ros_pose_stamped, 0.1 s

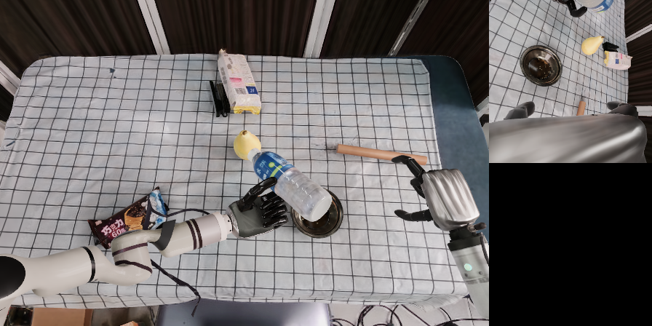R 424 -347 221, 39 59 -71, 83 11 55, 98, tips -19 68 139, -24 154 142, -27 81 82, -41 82 70, -57 80 61. L 431 -115 235, 44 -64 63, 18 -62 -76, 62, tips -16 81 130, -6 132 149, 9 80 90, 27 80 84, 43 78 76. Camera 209 -42 856, 40 0 -92, -2 -100 -1
right_pose: {position: {x: 0.4238, y: -0.3473, z: 0.2210}, orientation: {x: -0.550, y: -0.743, z: -0.380, w: 0.018}}
right_gripper: {position: 0.0975}
right_thumb: {thumb_x: -0.0189, thumb_y: 0.0676, thumb_z: 0.1389}
right_index: {index_x: -0.0241, index_y: 0.1543, index_z: 0.1415}
right_middle: {middle_x: -0.0269, middle_y: 0.0810, middle_z: 0.0817}
right_ring: {ring_x: -0.0415, ring_y: 0.0817, ring_z: 0.0705}
right_little: {little_x: -0.0565, little_y: 0.0800, little_z: 0.0607}
left_pose: {position: {x: 0.4305, y: -0.1148, z: 0.2349}, orientation: {x: -0.170, y: 0.398, z: -0.884, w: 0.180}}
left_gripper: {position: 0.0620}
left_thumb: {thumb_x: -0.0159, thumb_y: 0.0810, thumb_z: 0.1300}
left_index: {index_x: -0.0061, index_y: 0.1324, index_z: 0.1487}
left_middle: {middle_x: 0.0095, middle_y: 0.0803, middle_z: 0.0895}
left_ring: {ring_x: 0.0267, ring_y: 0.0804, ring_z: 0.0838}
left_little: {little_x: 0.0435, little_y: 0.0777, little_z: 0.0762}

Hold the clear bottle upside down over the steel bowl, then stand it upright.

right_pose: {position: {x: 0.4237, y: -0.3470, z: 0.2207}, orientation: {x: -0.550, y: -0.743, z: -0.381, w: 0.018}}
right_gripper: {position: 0.1030}
right_thumb: {thumb_x: -0.0188, thumb_y: 0.0683, thumb_z: 0.1387}
right_index: {index_x: -0.0241, index_y: 0.1537, index_z: 0.1417}
left_pose: {position: {x: 0.4253, y: -0.1444, z: 0.2533}, orientation: {x: -0.279, y: 0.333, z: -0.893, w: 0.115}}
left_gripper: {position: 0.0185}
left_index: {index_x: -0.0060, index_y: 0.1322, index_z: 0.1487}
